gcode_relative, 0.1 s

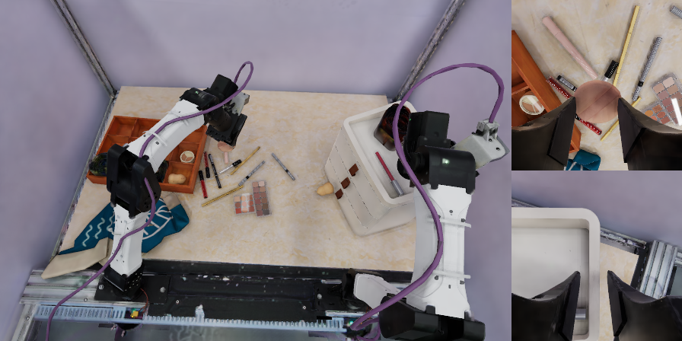R 214 -443 309, 25 -78 -58, -95 -31 1, 32. L 439 68 126, 37 -21 -91, -45 -89 3, 46. Camera -107 -40 894, 50 1 -87, 4 -100 1

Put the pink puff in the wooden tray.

T1 G91 G1 X0.0 Y0.0 Z0.0 A0.0 B0.0 C0.0 S31.9
T2 G91 G1 X12.9 Y23.6 Z-8.2 A0.3 B0.4 C3.6 S0.1
